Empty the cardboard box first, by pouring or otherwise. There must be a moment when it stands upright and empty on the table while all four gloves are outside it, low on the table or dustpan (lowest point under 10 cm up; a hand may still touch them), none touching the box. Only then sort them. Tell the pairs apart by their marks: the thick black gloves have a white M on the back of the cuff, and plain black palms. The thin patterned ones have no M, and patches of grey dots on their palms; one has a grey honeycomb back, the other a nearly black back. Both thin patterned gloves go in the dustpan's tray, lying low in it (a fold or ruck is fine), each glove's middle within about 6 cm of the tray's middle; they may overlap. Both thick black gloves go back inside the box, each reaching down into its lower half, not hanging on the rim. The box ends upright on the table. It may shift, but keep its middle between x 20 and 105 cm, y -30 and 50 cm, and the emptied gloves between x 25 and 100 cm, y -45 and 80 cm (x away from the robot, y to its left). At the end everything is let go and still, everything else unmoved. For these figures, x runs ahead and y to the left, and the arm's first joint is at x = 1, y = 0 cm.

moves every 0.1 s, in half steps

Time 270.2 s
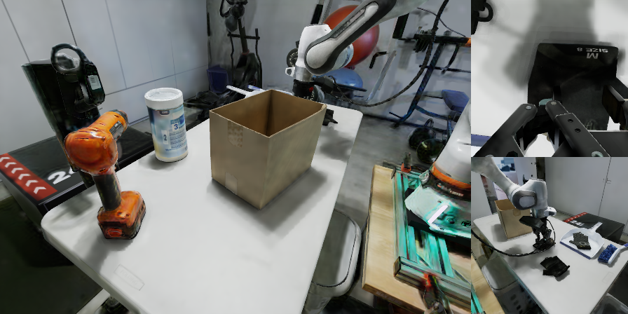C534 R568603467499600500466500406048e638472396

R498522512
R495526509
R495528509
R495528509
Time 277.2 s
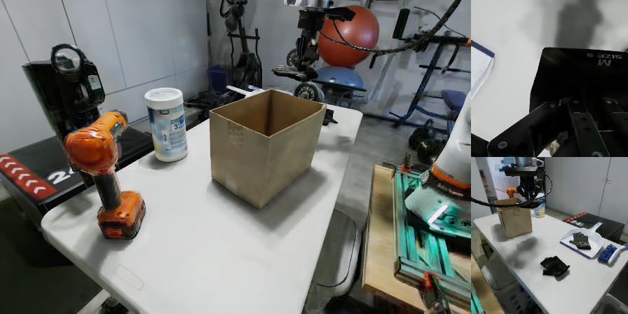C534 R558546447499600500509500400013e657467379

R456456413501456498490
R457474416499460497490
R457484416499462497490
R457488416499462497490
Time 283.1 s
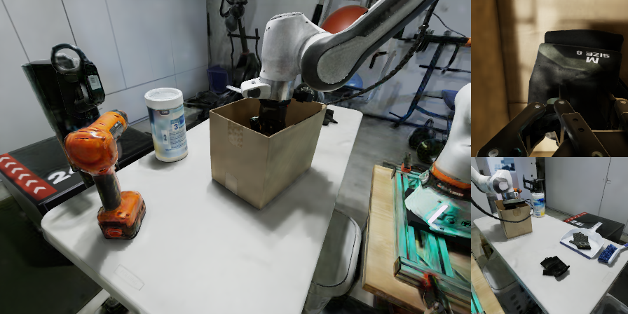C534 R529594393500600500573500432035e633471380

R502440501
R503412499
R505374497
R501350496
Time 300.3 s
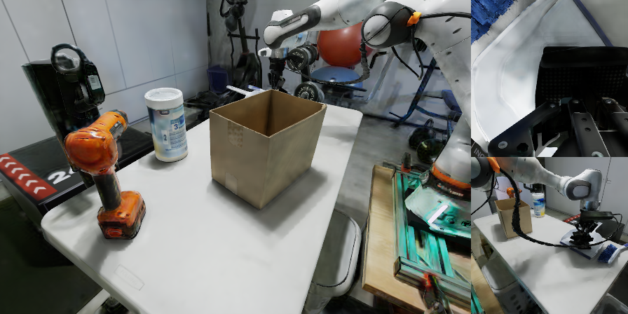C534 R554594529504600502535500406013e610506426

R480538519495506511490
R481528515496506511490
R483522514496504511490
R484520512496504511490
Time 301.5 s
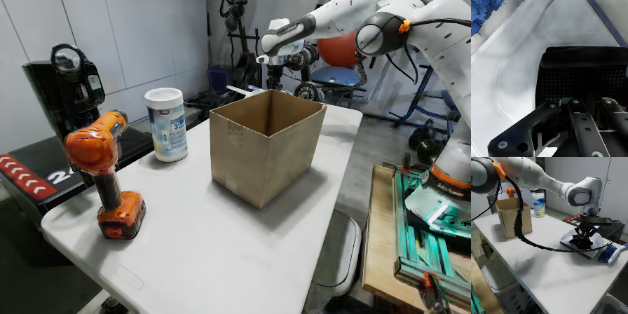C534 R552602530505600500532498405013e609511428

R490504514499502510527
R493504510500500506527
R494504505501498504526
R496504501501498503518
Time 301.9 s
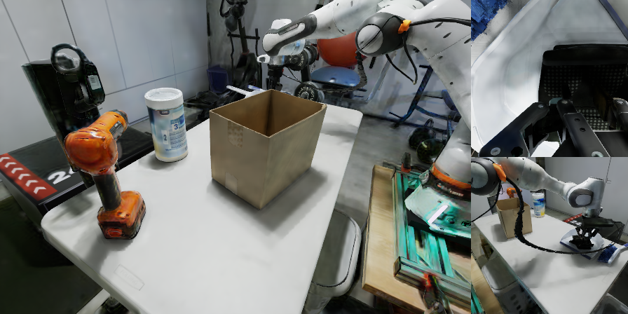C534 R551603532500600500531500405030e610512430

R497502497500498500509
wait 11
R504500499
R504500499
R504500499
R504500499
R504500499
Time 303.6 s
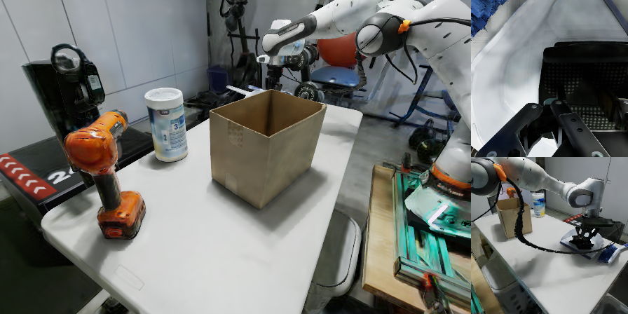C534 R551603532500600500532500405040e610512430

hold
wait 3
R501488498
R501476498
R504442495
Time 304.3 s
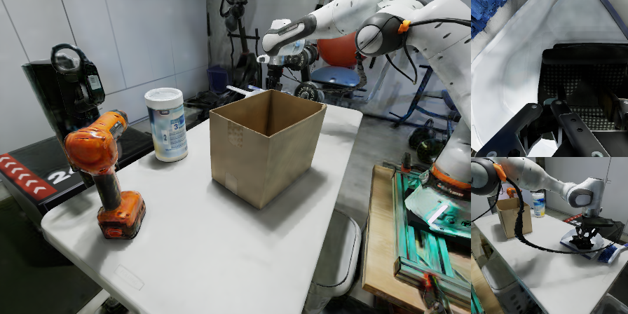C534 R551602532500600500532499405040e610511429

R505410491
R515376478500500500540
R526356464500500500540
R536362450500500500540
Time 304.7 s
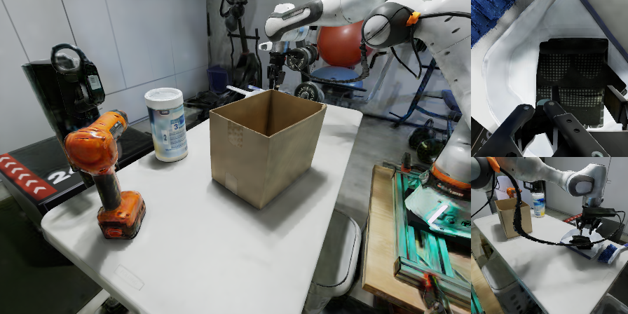C534 R552586530499600500532500405056e612505427

R545378441501500498537
R543412442501500498528
R539442447499502497520
R529470461499502497511
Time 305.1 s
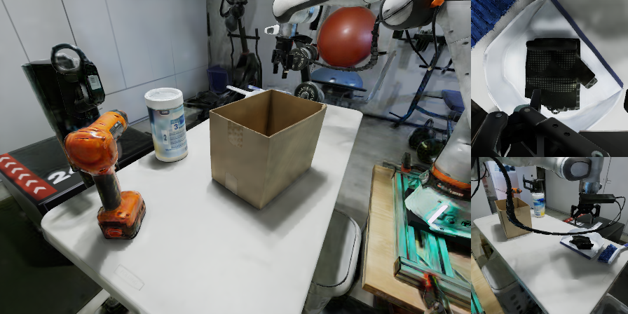C534 R556572524499600500533500405087e617495421

R521488473
R515498484
R512500489
R509496490
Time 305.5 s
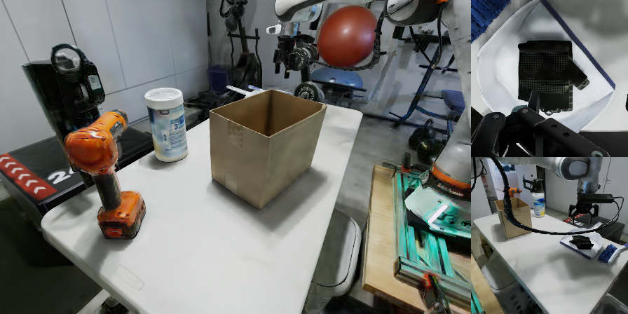C534 R558572522500600498533499405088e618493419

R506494494
R501492496
R498494499
hold
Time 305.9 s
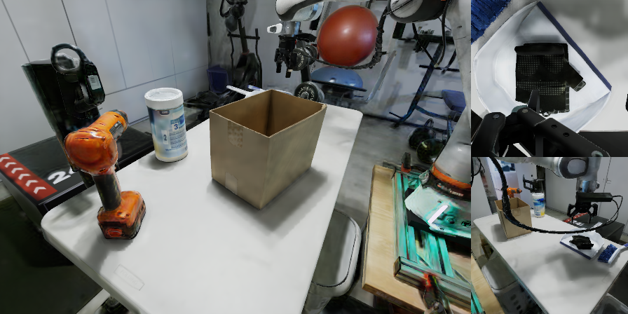C534 R559571521501600499532499405088e618492418

R497502503
R497504503
R497504503
R497502503
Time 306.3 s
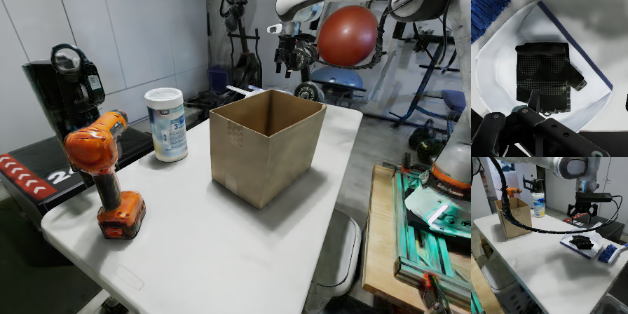C534 R558571521500600499532499405088e619491418

hold
hold
hold
hold
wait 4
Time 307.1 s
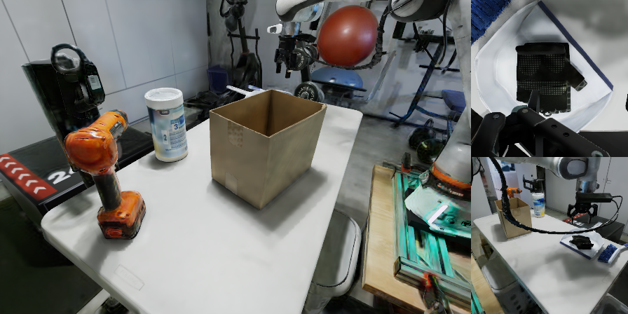C534 R558572521500600499532499405088e619491418

hold
hold
hold
hold
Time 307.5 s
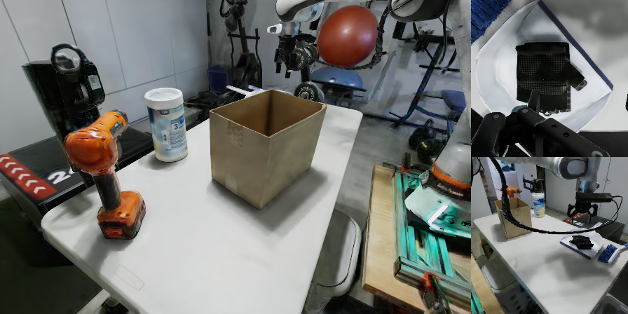C534 R558571521500600499532499405088e619491418

hold
hold
hold
hold
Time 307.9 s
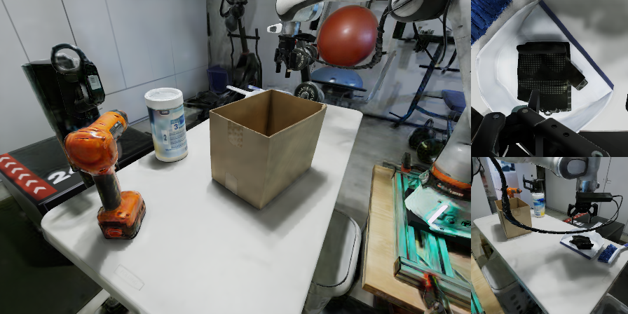C534 R558571521500600500532500405088e619491418

hold
hold
hold
hold
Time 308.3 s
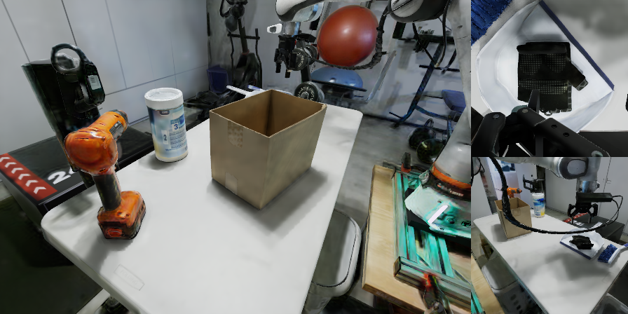C534 R558571521500600500532500405088e619492418

done
